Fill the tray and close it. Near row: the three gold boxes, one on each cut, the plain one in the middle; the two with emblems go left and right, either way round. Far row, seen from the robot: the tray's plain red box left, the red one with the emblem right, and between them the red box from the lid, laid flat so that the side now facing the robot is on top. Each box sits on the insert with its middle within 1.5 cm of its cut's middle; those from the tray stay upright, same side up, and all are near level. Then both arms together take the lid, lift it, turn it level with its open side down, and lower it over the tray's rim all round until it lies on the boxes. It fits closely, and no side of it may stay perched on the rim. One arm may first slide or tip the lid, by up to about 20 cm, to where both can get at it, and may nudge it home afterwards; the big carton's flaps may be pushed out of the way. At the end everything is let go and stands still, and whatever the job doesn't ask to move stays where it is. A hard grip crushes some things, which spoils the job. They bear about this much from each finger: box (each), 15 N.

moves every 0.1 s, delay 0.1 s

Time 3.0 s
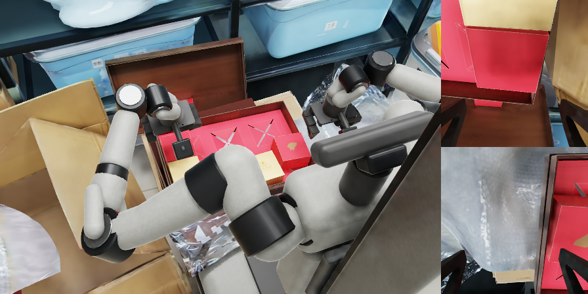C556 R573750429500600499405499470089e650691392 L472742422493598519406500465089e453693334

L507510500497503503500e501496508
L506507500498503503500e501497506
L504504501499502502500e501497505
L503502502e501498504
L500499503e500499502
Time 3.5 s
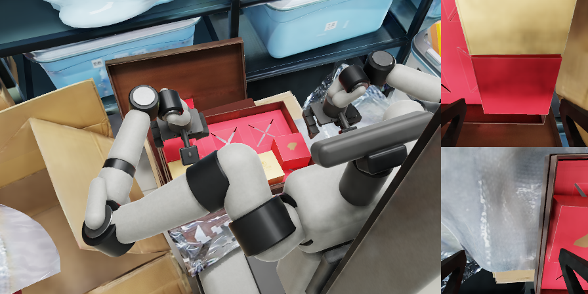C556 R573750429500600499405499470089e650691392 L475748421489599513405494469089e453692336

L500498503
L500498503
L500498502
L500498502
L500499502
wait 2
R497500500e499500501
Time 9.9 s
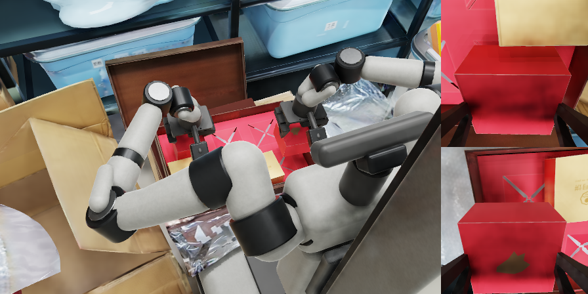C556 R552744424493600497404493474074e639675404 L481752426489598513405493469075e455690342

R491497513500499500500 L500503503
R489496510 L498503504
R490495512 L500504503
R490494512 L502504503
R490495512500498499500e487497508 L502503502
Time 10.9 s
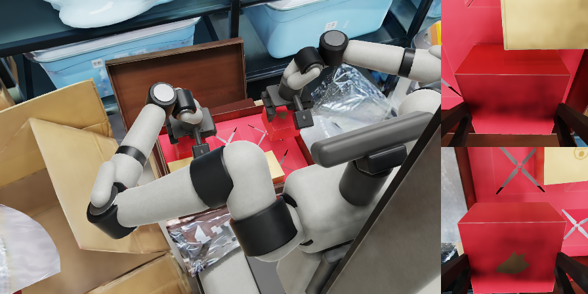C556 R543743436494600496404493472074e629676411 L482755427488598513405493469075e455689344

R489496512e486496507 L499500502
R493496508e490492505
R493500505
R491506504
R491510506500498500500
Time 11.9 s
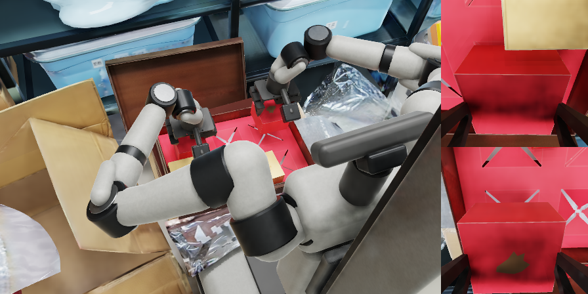C556 R537748444494600497405493470074e620679415 L482755427489598514405493469075e455688344

R497514499
R498517498
R498516498
R497515498
R497516498
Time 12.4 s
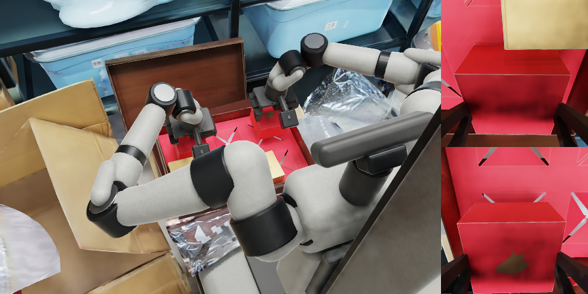C556 R536755444494600498405493470074e618683415 L482755427489598514405493469075e455688344

R498515498
R499511497
R498508497
R499505498
R499503498
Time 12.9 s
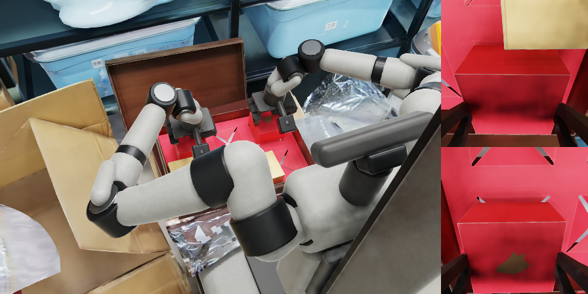C556 R536759444494600498405493470075e617685415 L482755427489598514405493469075e455688344

R500502498500499500515 L500500500500500500516
R499501498500499500515 L500500500500500500516
R499501498499499500509 L500500500500500500510
R499501498
hold
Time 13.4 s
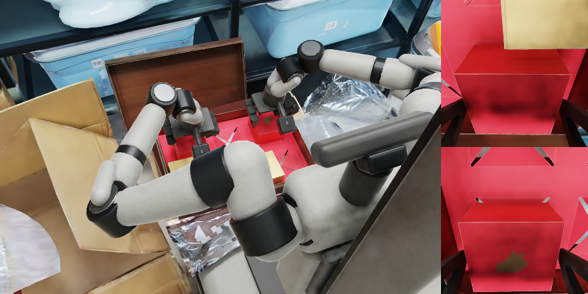C556 R536759444494600497405493469088e617686415 L482755427488598514405493469089e455688344

hold
R501494499 L500494500
R501488500 L500488500
R501484500 L501484501
R503482503 L500484500
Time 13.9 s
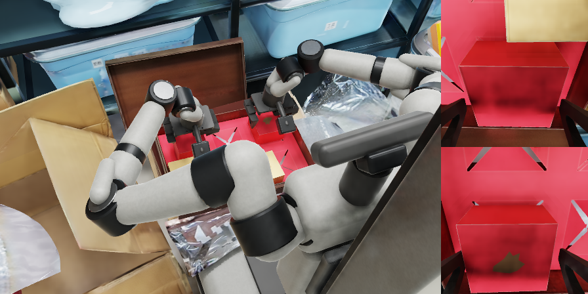C556 R535758443493600496405492469088e617685415 L482753428489598514405494469089e455687344

R503483503 L501486499
R503489497 L500492492
R502494491 L500497486e496487489
R502498490 L499501485e496488489
R502499490 L499500486
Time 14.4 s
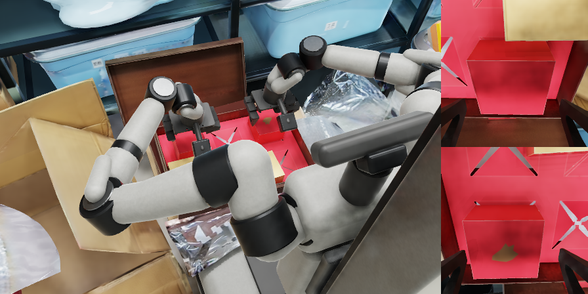C556 R535753440492600496405492469088e619682415 L482749425489598514405493469089e454682342

R502499488501500499500 L499498487
R501499486 L499500484
R501499488 L498502482
R502499488501499499500 L499503482
R503500487 L500502482
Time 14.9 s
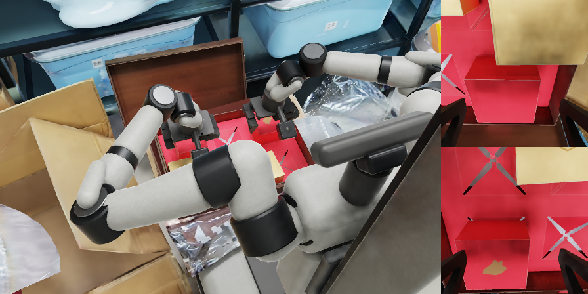C556 R534752433492600496406491467088e621681414 L482747418488598514405493469089e452677336

R503500487 L500503482
R503501490 L500503485
R502501490 L499503485499499500500
R502501489 L500502484
R502501487501499498500 L500502482
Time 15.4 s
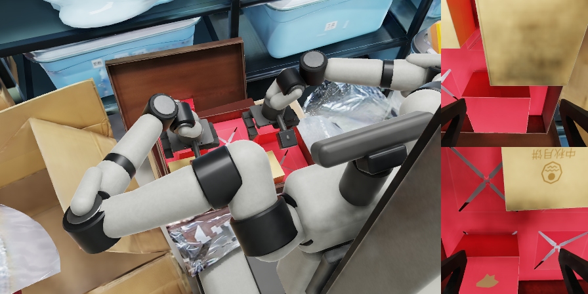C556 R533752427492600496406491467088e622681413 L482748412488598514405493468089e451673331

R502501487 L500502481
R502500487 L500502481
R502500487 L500502482
R502501488501499499500 L500502483
R503501490 L500502485e503483492
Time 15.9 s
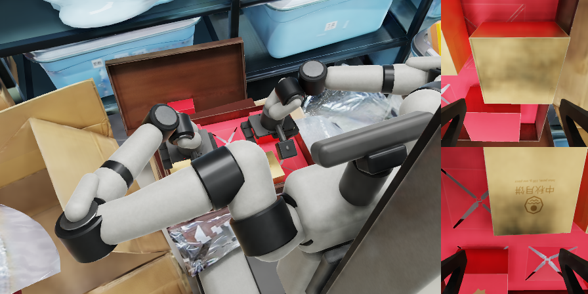C556 R532752419492600497407492465088e623682413 L481748404488598514405493468089e451667325

R502500491 L500502491e503487496
R502500492 L498498499
R502501492 L495496505
R503501492e500494500
R503501494e500493500
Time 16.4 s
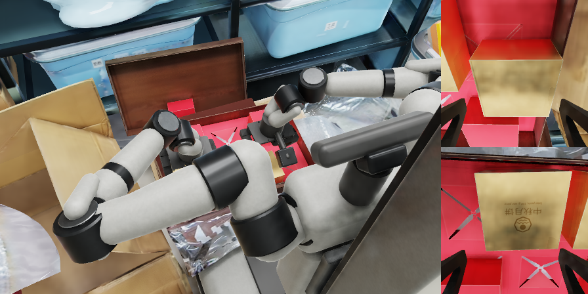C556 R532753413493600496407492465088e623682412 L482749401489599513405493468089e452664324

R501498497
R499496498 Le502493501
R499497496501499500500 Le502492502
R501498497 L500498501
R500498498 L502498502
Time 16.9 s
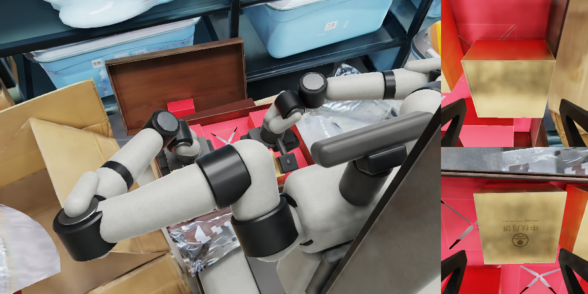C556 R532753411494600496407493465088e623681412 L481749401488598513406492468089e452662324

R500498497 L502501499
R500499497
R500498497
R500499497
R501499496 Le502493502
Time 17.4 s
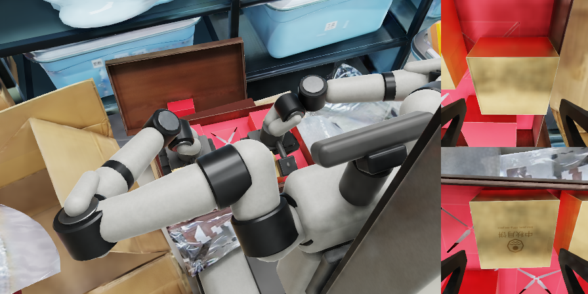C556 R532752408493600496407492465088e623681412 L481748401488598513405493468089e452662324

R501499496e499492501 Le503492502
R501499497e499491501 L499497502
R500497500 L499497503
R498497501
hold
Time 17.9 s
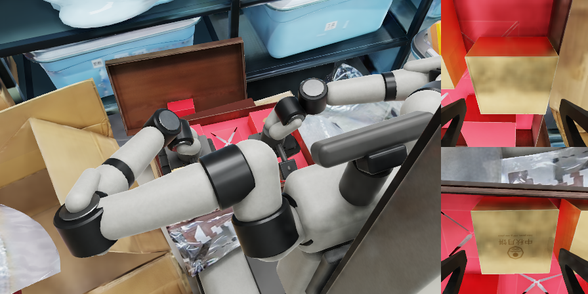C556 R533753407495600497407494465088e623679412 L481748401488598513406493468089e453660325

R499498500
R498498501
R498498501
R499498500
hold
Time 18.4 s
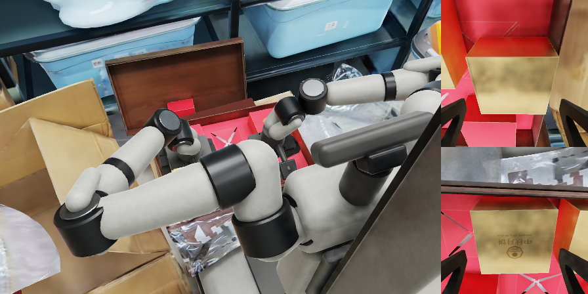C556 R532752407494600497407494465088e623679412 L481748401488598513405493468089e453660325

hold
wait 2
R500504500 L500505501500499500500
R499508499 L500510501
R499513499 L500512500
R499516500 L502513497
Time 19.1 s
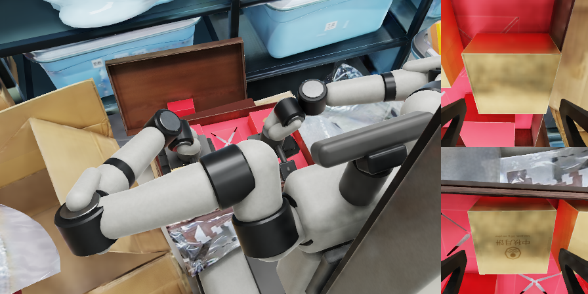C556 R532753407494600498407493464088e623680412 L481750402487598514406492467089e453661325

R500518499 L501512498
R499513499 L501509498
R499509499 L501507498
R499507500 L501506498
R500505500 L501505498e501497502
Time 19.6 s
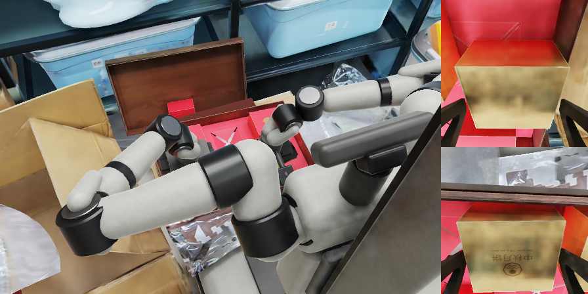C556 R531758407494600498407493464088e622683412 L481753402487598514406493467089e452663326

R501504499 L501503498e501496502
R500503499500499500495 L500498502501499500495
R500503499500499500495 L500498502501499500495
R501502499499500500495 L500499500500500500495
R501502499499500500495 L500499500500500500495
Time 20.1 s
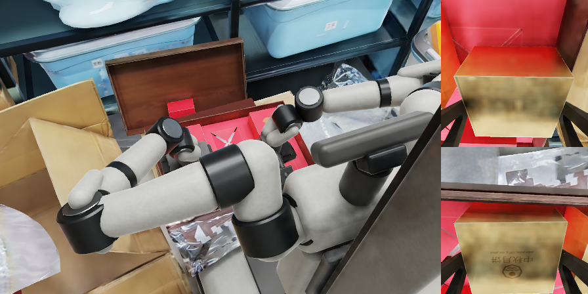C556 R531759406494600498407493464083e621683412 L481755401488598513406493466084e453663327

R501502500500500500495 L499499500500500500495
R500501501500500500495 L499499500500500500495
R500501501500500500495 L500500500500500500495
R501501501500500500495 L500500500500500500495
R500501501500500500495
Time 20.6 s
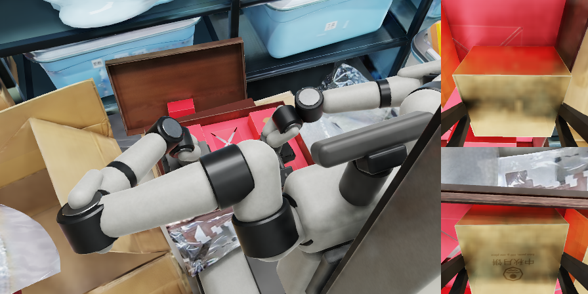C556 R531759406494600497407493464078e621683412 L481755401488598513406493466076e453663327

R500501501500500500508
R501500500
hold
R502497501 L501494500500500500495
R503494502 L501488500500500500495
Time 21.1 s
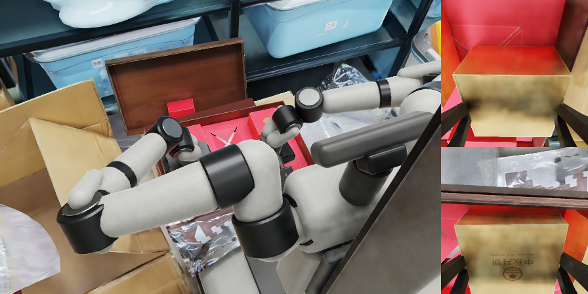C556 R531760406493600497407493464078e622683412 L481755401488598513406493466074e453662326

R504491502 L501484501
R505490504 L498483501500500501508
R503488504 L498484499
R506490507501501500500 L498484499
R510494510500502500500 L497484499
